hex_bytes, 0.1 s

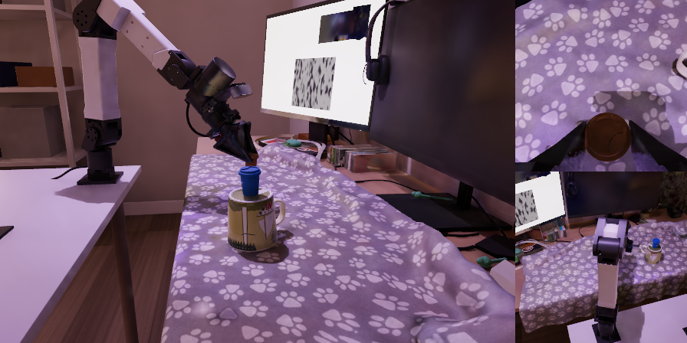R -14 176 744, 65 72 -26, -38 0 -93, 33. Camera 295, 0 27 96, 100 0 0

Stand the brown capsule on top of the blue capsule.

8818F87BF7AD7F485EC45
